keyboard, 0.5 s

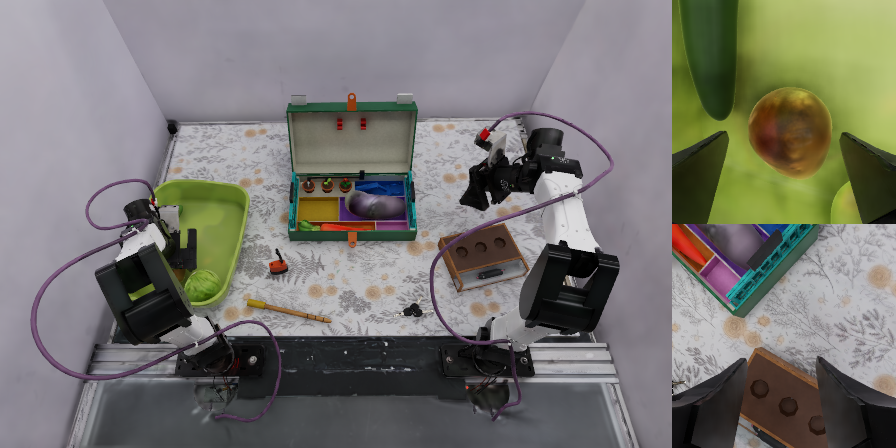R 296 781 552, -59 64 50, 72 12 69, 54. L -448 934 440, -21 93 31, 97 18 13, 92. Camera 972, -2 86 52, 100 3 0

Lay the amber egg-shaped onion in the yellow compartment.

L> x53
